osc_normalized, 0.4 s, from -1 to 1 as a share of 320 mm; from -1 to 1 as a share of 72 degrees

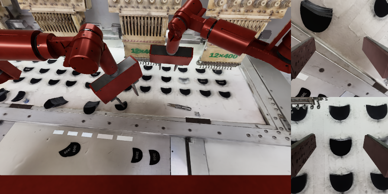R 657 -108 86, 48 -7 -88, -14 -99 0, 67. L 463 68 86, 17 -18 -97, 59 -77 25, 67. Base. Head 0 52. Camera 113 1 534, 62 0 -78, 0 -100 0

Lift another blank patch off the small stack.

[0.000, 0.000, 0.000, 0.000, 0.000, 0.000, -0.41, 0.003, 0.119, -0.061, 0.376, -0.305, -0.227, -0.42, 0.000, 0.000, -0.001, 0.000, 0.000]
